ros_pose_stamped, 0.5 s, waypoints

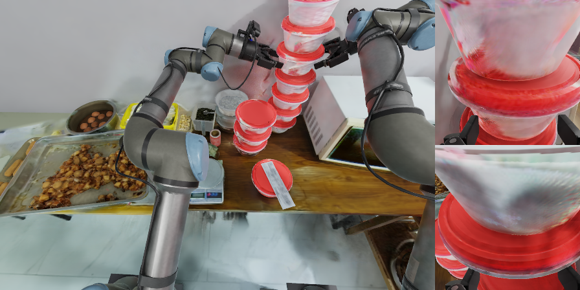R 790 -350 399, 14 81 -57, 98 -17 -1, 88. L 802 -227 397, -3 -96 -26, -100 3 1, 88. Camera 80 -4 767, 60 4 -80, 4 -100 -2
right_pose: {position: {x: 0.7901, y: -0.3501, z: 0.3991}, orientation: {x: -0.681, y: -0.569, z: -0.350, w: 0.300}}
right_gripper: {position: 0.0876}
left_pose: {position: {x: 0.8017, y: -0.2274, z: 0.3968}, orientation: {x: 0.555, y: -0.568, z: 0.420, w: 0.440}}
left_gripper: {position: 0.0876}

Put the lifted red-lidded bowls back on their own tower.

right_pose: {position: {x: 0.7641, y: -0.3261, z: 0.4041}, orientation: {x: -0.682, y: -0.566, z: -0.355, w: 0.297}}
left_pose: {position: {x: 0.7757, y: -0.2035, z: 0.4068}, orientation: {x: 0.551, y: -0.568, z: 0.425, w: 0.440}}
